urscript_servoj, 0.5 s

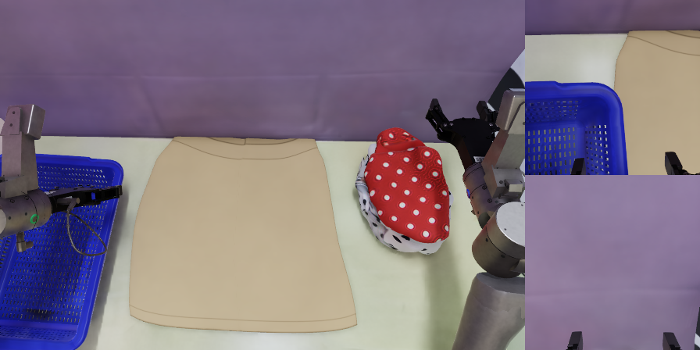R joints 9 9 3 -116 3 50 10, 568 -238 252, 95 13 -28, 13 -99 -1, 70. L joints 27 52 -33 -131 -129 64 62, 353 351 157, 54 -17 -83, 9 -96 25, 70. Camera 131 18 831, 41 7 -91, 17 -99 0
servoj([0.1642, 0.1576, 0.0564, -2.0324, 0.0548, 0.8783, 0.1778]) # right
rq_move(0) # right
servoj([0.4684, 0.8993, -0.5810, -2.2783, -2.2455, 1.1090, 1.0800]) # left
rq_move(0) # left

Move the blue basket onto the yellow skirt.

servoj([0.1811, 0.1782, 0.0437, -2.0322, 0.0536, 0.9497, 0.1936]) # right
servoj([0.4503, 0.8992, -0.5416, -2.2644, -2.2200, 1.1188, 1.0751]) # left
